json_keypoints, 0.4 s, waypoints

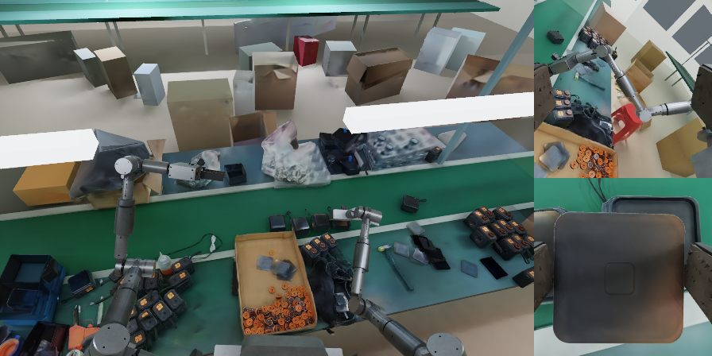R 740 -351 97, 52 -1 -85, -2 -100 0, 74. L 561 205 558, 0 -99 -15, -77 -10 64, 78. Camera -120 46 1252, 70 -1 -71, 2 -100 3
{"right": {"points": [677.5, -349.8, 199.3, 741.3, -304.0, 97.2, 739.1, -397.7, 96.9]}, "left": {"points": [560.5, 323.8, 576.3, 523.6, 200.2, 588.9, 598.6, 210.3, 526.7]}}

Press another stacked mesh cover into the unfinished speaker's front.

{"right": {"points": [681.2, -353.2, 196.8, 743.3, -309.9, 93.6, 742.1, -398.9, 93.9]}, "left": {"points": [560.6, 323.8, 576.0, 523.8, 200.2, 588.6, 598.6, 210.3, 526.5]}}
